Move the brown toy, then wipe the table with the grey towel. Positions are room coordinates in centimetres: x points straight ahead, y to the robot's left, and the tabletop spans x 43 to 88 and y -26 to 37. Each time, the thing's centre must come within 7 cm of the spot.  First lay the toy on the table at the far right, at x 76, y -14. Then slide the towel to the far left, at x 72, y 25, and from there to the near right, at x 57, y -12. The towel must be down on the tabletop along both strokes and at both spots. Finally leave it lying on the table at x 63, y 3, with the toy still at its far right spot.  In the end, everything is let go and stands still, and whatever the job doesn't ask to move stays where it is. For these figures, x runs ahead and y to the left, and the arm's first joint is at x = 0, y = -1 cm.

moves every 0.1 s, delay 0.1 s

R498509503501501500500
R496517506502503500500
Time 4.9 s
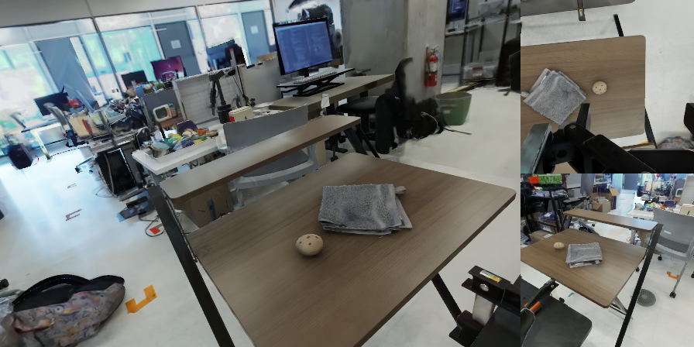C524 R529470318486599500412488454088e630400240

R491533512503505499500
R488547517504506499500
R485561522505507498500
R483570526505508497500
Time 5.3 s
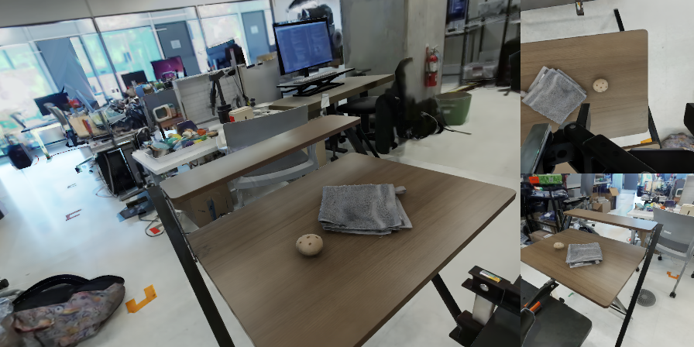C524 R526481321486599503410488457088e626399244

R482575529506509497500
R481576530506510498500
R480576530506510498500
R480576529506510498500
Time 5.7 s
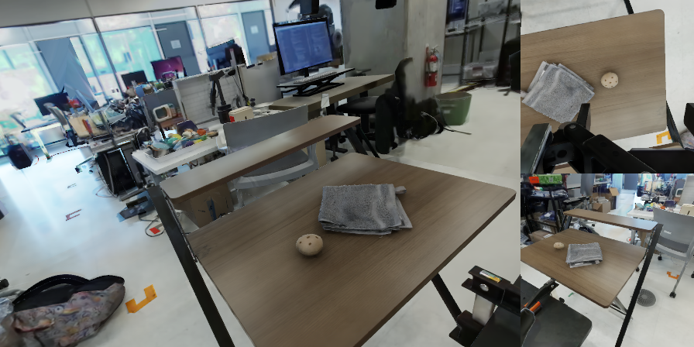C524 R521504330489599510407493464088e617400255

R479575529505510498500
R477575528505510499500
R476575529505510499500
R474575530505509500500
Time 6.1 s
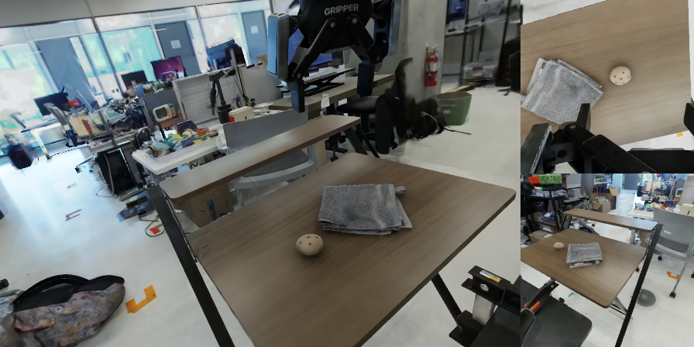C524 R517524336492598516404497472088e607403268

R474575532504509500500
R474577533504509500500
R475577533504508499500
R475578532504507499500
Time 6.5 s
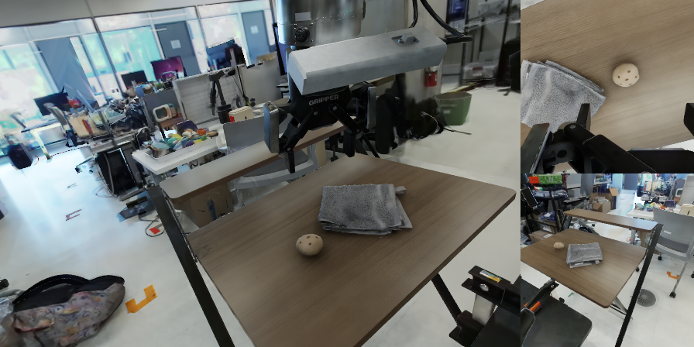C524 R512546344495598521402499479088e595412284

R477571529503505500500
R480564526503504500500
R484549522503503500500
R488536519503502500500
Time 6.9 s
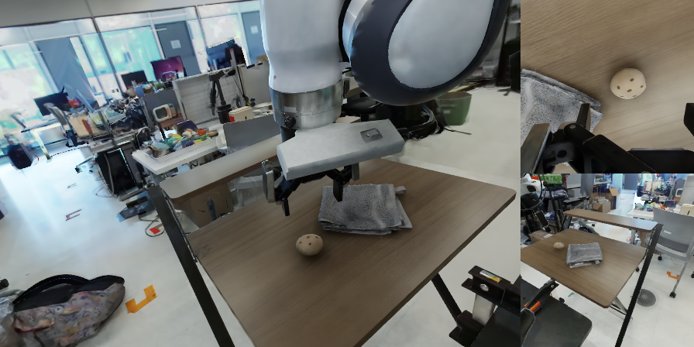C524 R508567350496598522401500484088e584424295

R490520514503501500500
R492508510
R494501508
R496498506
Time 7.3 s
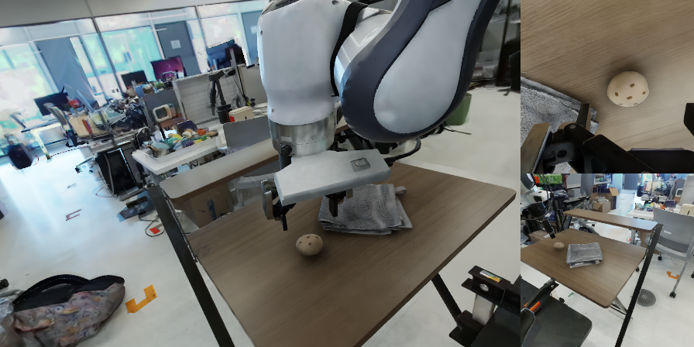C524 R506575353497597522401500484088e579431298

R498499505
R499500503
hold
hold
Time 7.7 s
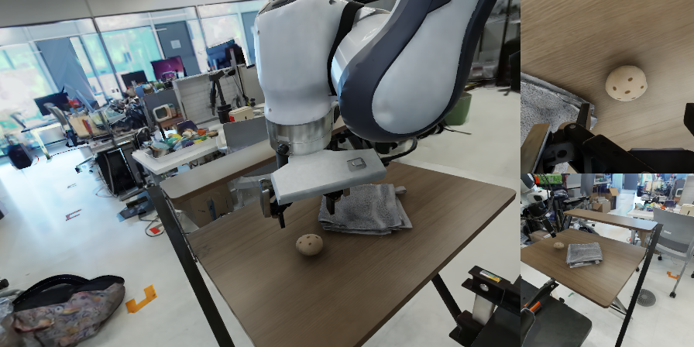C524 R505574354497597524401501485088e578431297

hold
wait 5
R500506501
R500512503
R501521505
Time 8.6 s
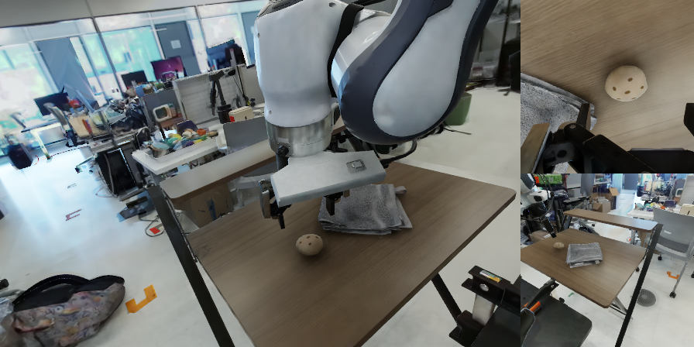C524 R505575354497597524401501485088e578432298

R501528506
R500534508
R498537509
R497535509
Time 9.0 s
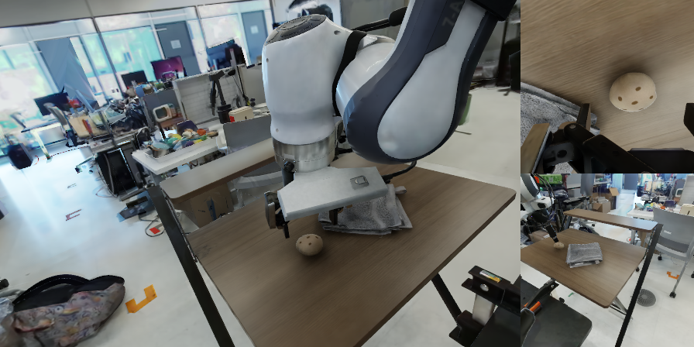C524 R506582356497597524401501485088e575436300

R496532509
R496525507
R496519507
R496511505
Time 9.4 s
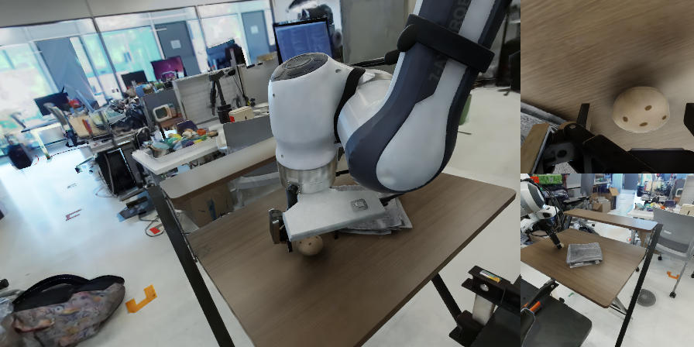C524 R506592358497597524401501485088e572444302

R497505503
R497501502
R498499501
hold
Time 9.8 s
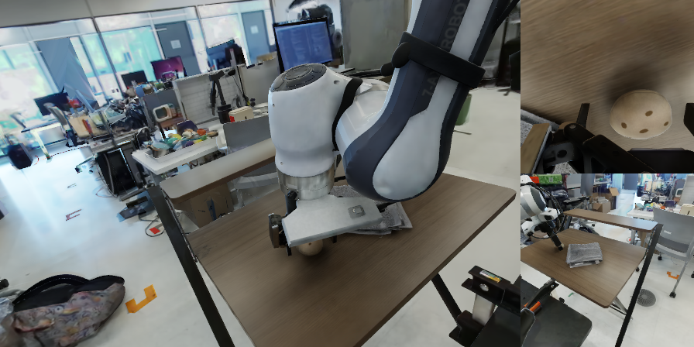C524 R506594358497597524401500485088e571446303

hold
hold
hold
R501500500500500500460
R501500500500500500460
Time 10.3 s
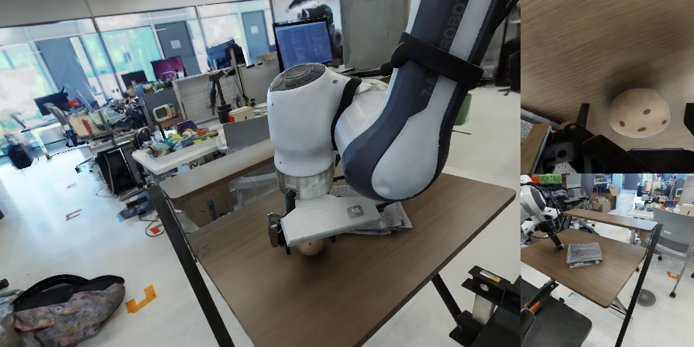C524 R505594358497597524401500485087e571446303

R501500500500500500460
R501500500500500500460
R500499499500500500460
R500499499500500500460
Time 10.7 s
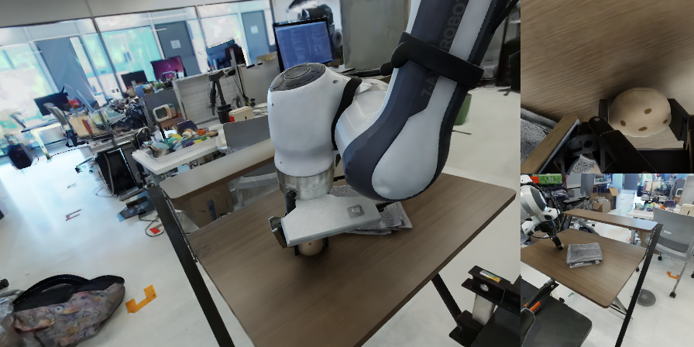C524 R505594359497597524401500485048e571446303

R500499499500500500460
R500499499500500500460
R500499499500500500460
R500499499500500500460
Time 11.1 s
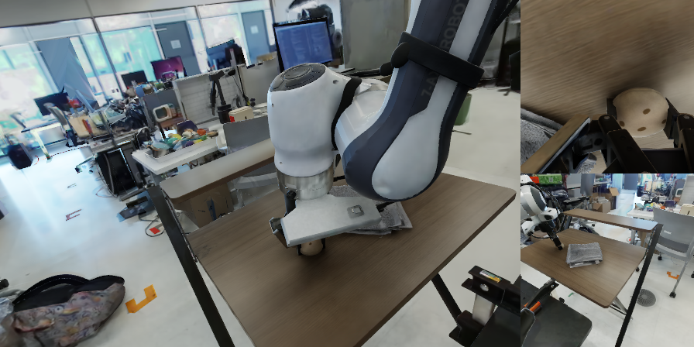C524 R505594359497597525401500485044e571446303

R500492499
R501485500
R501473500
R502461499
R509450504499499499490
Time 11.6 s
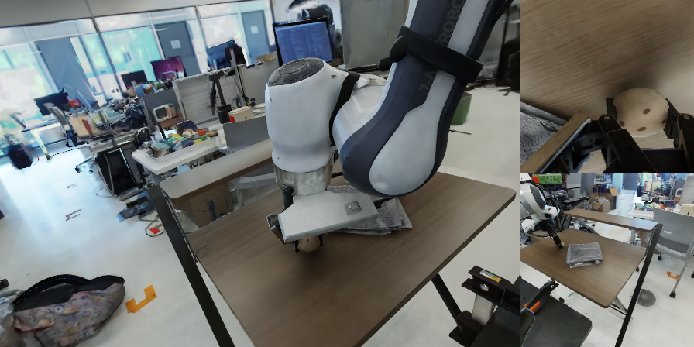C524 R504591360496597526401499485044e572444302

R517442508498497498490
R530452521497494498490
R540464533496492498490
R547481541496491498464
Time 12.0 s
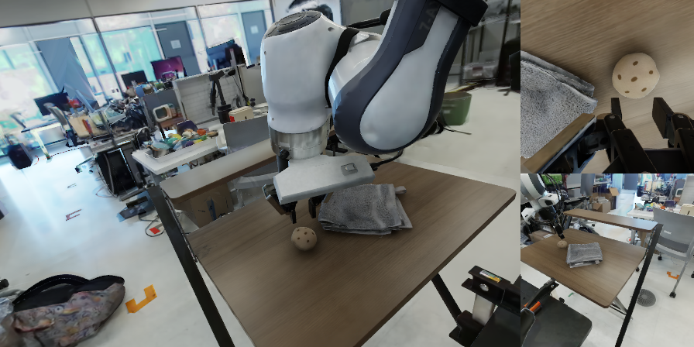C524 R506577366494596528401499483032e578437302

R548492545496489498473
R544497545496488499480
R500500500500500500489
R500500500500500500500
